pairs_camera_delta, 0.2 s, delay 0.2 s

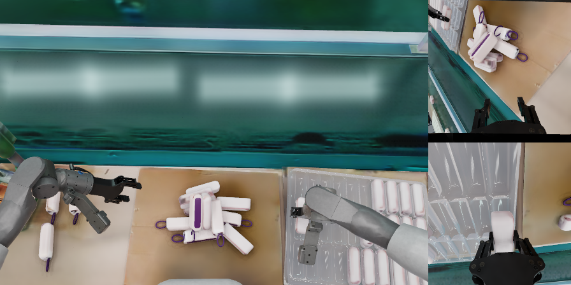R 262 218 1147, 2 28 96, -99 -12 5, 35. L -234 141 1098, 66 23 71, -65 65 39, 54. Camera 1197, 1 -45 -89

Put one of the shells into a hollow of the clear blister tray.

R: position x=-2 y=+22 z=+11 rotation rx=+0.3 ry=+0.1 rz=-0.1 grip=-35 | L: grip=+1
